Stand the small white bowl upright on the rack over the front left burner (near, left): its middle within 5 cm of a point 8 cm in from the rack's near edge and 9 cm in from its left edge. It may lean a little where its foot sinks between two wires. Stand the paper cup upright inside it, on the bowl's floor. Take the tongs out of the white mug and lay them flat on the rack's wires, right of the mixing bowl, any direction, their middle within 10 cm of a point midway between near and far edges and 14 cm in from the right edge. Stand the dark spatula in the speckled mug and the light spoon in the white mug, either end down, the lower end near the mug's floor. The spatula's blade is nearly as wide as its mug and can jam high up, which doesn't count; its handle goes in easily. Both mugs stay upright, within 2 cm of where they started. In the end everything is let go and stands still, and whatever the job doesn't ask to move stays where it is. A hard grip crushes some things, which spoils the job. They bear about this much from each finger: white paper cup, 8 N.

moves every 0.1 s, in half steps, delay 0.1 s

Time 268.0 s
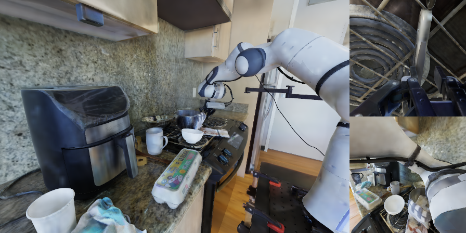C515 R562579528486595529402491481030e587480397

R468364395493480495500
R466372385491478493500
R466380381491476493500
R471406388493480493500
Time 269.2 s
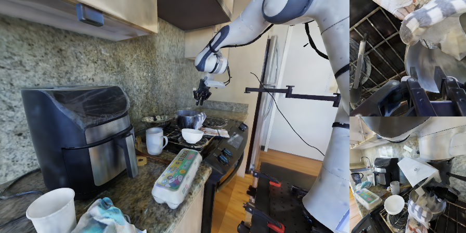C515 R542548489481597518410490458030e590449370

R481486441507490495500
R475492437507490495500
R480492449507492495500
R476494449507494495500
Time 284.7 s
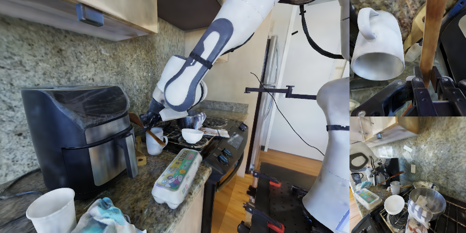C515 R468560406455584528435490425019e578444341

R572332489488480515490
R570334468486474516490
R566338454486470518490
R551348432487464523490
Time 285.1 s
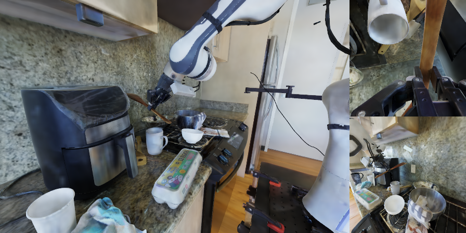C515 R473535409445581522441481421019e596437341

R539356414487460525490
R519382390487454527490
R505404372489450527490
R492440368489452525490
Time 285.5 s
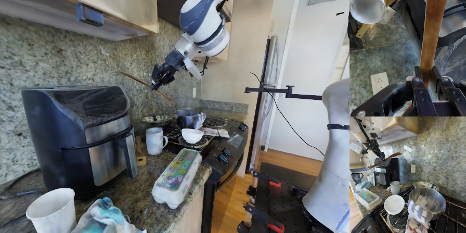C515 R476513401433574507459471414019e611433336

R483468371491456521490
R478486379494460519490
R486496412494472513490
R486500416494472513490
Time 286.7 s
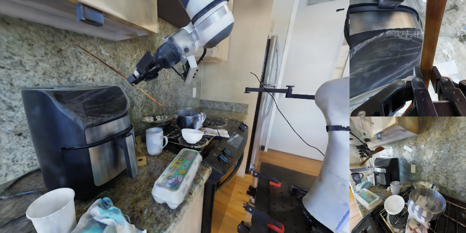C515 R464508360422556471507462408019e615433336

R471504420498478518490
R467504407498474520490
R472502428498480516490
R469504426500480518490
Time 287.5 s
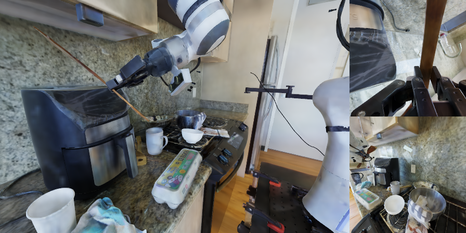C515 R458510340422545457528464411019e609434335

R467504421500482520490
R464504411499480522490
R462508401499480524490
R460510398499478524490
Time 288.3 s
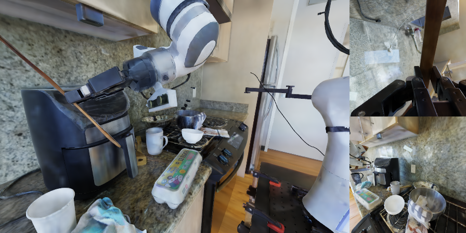C515 R449514314424532443550471418019e597435332

R459510404499482526490
R459510404499482526490
R461510405499482524490
R461512405501484526490
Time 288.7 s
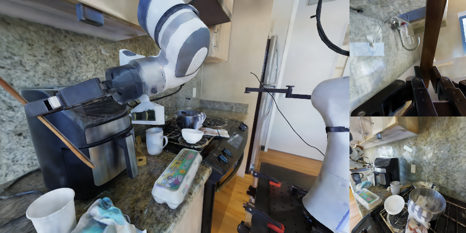C515 R444517299428523434562477425019e589438329

R459512402501484526490
R461512405499484526490
R461512407499484526490
R464510415499486524490
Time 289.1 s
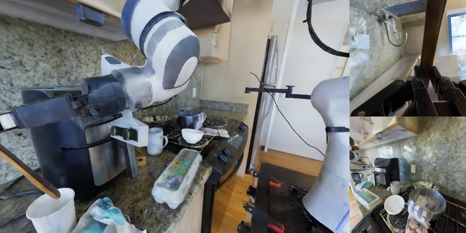C515 R441519287432517429569483430019e582441327

R467508425499488522490
R469506436500490520490
R475500453498494516490
R479498461498496514490
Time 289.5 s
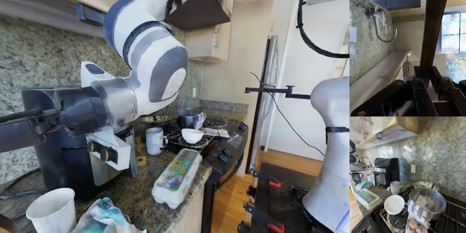C515 R437522276436512424575489435019e575445324

R484496466498496514490
R486496468498496514490
R488496468499496512490
R489496471499498512490
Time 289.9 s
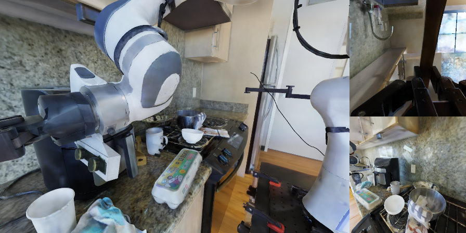C515 R435522272437510423577492437019e572447323

R489496471497498510490
R489496473497498510490
R491496475497498510490
R492496481497500510490
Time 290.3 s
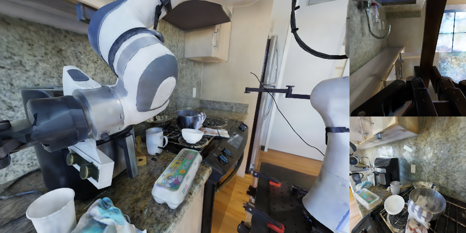C515 R434523269439509421578494438019e571448322

R494494485497500508490
R495494489497500508490
R497492490497500508490
R497492490497500506490
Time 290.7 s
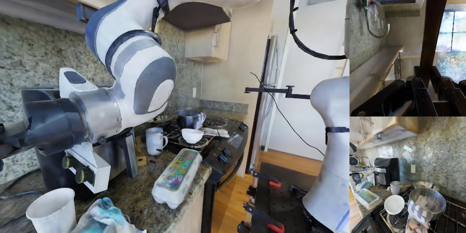C515 R434523268439508421579494438019e570449322

R499492492499500506490
R499494494
R498496496
hold
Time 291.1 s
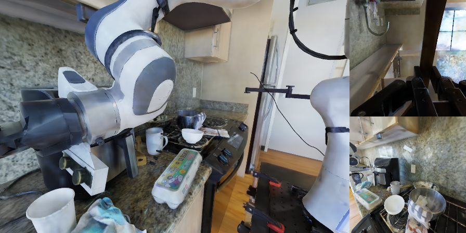C515 R434522267439506421579496439019e570449322

hold
hold
hold
hold
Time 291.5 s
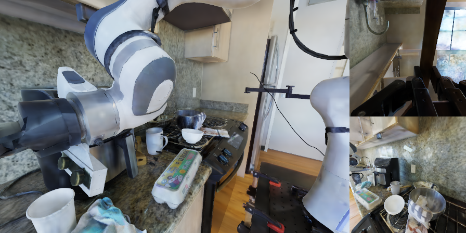C515 R433522267439506421579496438019e570449322

hold
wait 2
R502526500
R504552502
R505578507502500498490
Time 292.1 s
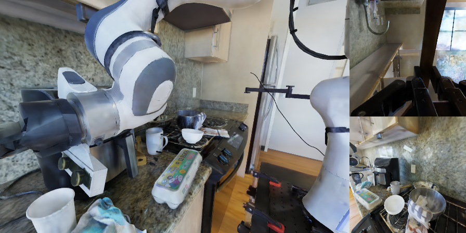C515 R433523267439506421579496438019e569449321

R507594509
R508598513502500496490
R508594513
R508586515502502498490
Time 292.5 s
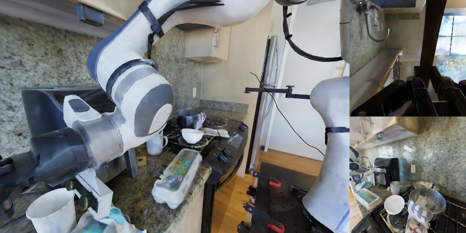C515 R434539268439509421579496439019e563454321

R506572515
R505552513
R505540511500500498490
R503532510
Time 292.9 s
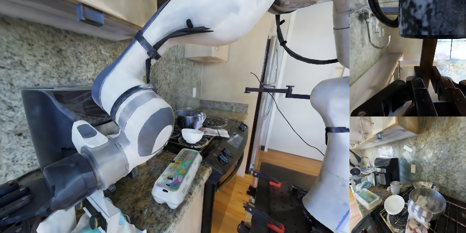C515 R435549269439510422579496438019e559458320

R501528508
R501520506
R499518506
R499516506502500500490e495508493
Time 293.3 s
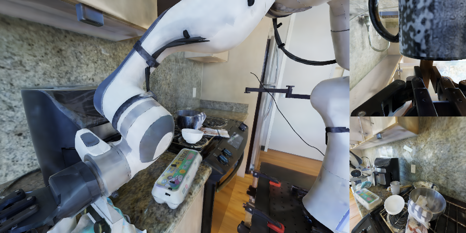C515 R436553270439511421579496438019e558459320

R499516508e495508491
R499516506
R502516502
R502514500
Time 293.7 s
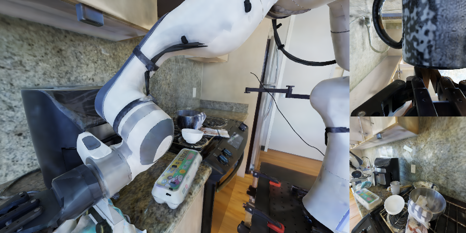C515 R436555271439512422579496438019e557460319

R502514500
R500508502
R500506502
hold
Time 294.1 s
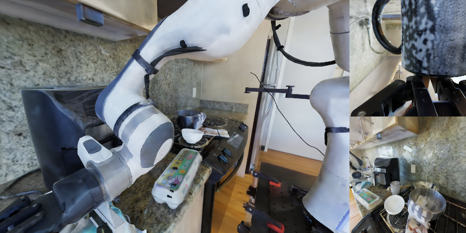C515 R436557271439512421579496438019e556461319

hold
R500500502500500500517
R500500502500500500517
R502500502500500500517
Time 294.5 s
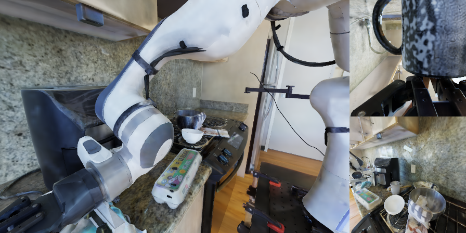C515 R435557271439512421579496438028e556461319

R502502500500500500508
hold
hold
hold
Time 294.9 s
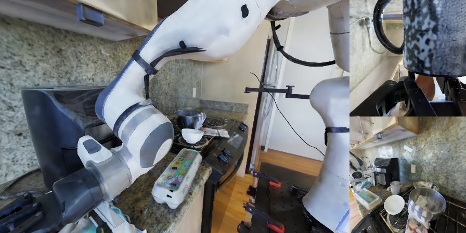C515 R436557271439512421579496439036e557461319

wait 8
R514478516
R524458533500502498500
R529454558505512491540
R531456578508522481540
R524478583514532471540
R519494579516538466540
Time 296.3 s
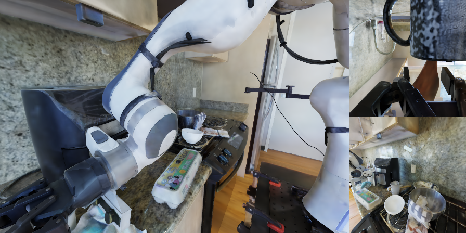C515 R436554278435515425575496434053e560457320

R513510572517542462531
R512520568517542462522
R512524568517544462513
R511526572516544464500
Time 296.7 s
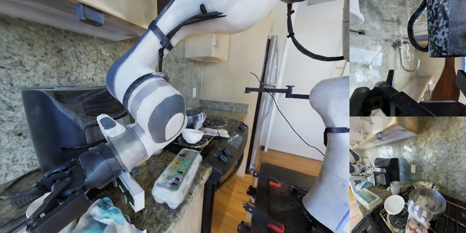C515 R437557289426533442559492420088e566452320

R509524576516546464500
R507522579516546466500
R502520581516546466500
R501518579516546470500
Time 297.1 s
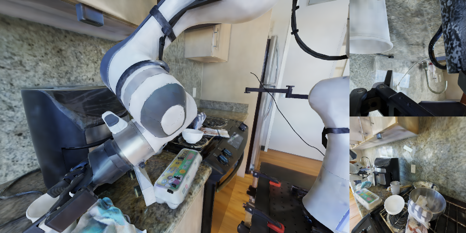C515 R439563299423551462539491408090e568451317

R497510560511536477500
R496512552510532481500
R494516548510528481500
R494516548510528483500
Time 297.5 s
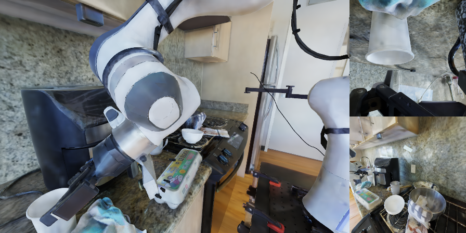C515 R441565307425562478523493403090e567452316

R491514541510524485500
R490508533507520489500
R490506529505518491500
R492504529505518491500
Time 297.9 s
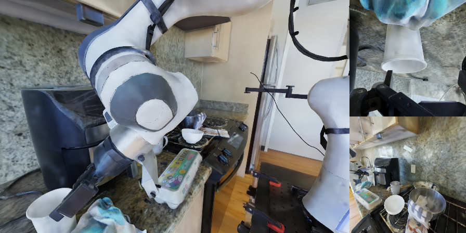C515 R442568312428568488514496401090e565454314

R492502529505518491500
R495502528507518491500
R493502525505516493500
R494500517505514495500
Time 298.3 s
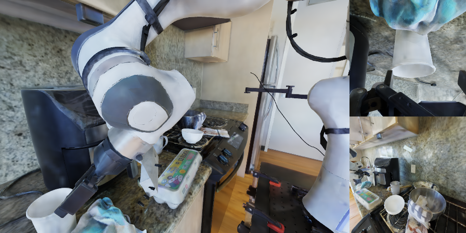C515 R442569315430571493509498400090e564455314

R492498513502510496500
R493494511502510498500
R493492511502508498500
R493490511502508498500
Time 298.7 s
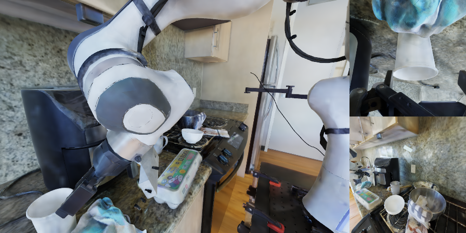C515 R442570315430572495507499400090e563456313

R493490511502508498500
R493492509502506498500
R493496505
R496500503
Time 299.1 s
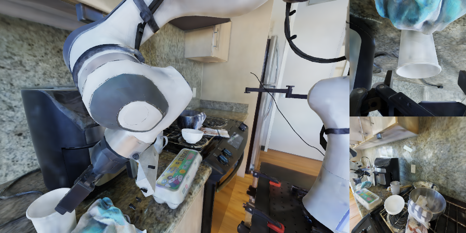C515 R441569317431572498503500400090e563456313

hold
hold
hold
hold
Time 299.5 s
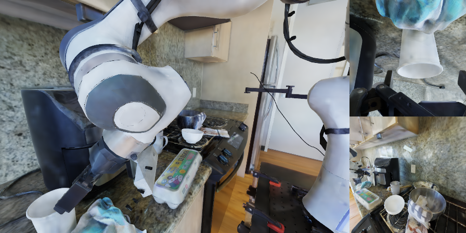C515 R441569317431572498503500400090e562457312

hold
hold
hold
hold
